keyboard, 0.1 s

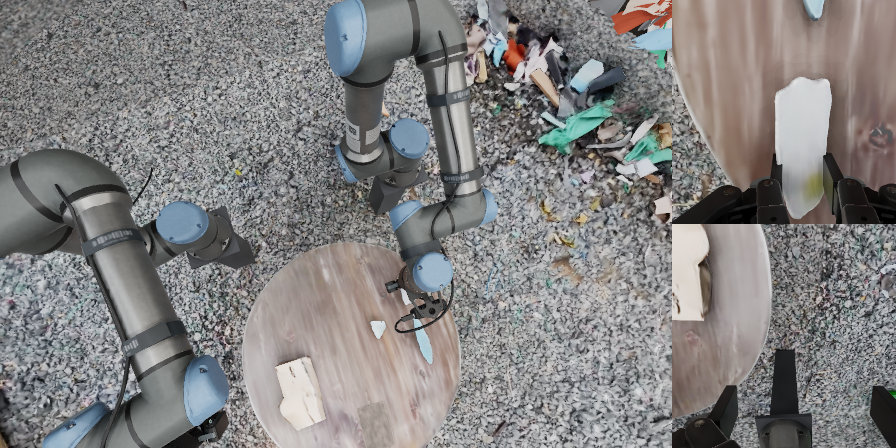R -282 803 -214, -7 98 20, -95 0 -31, 87. L 193 1025 73, 0 100 0, -94 0 -34, 28. Camera 1057, 0 97 23, 100 0 0

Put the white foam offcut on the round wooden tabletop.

L> a5 f1 x28
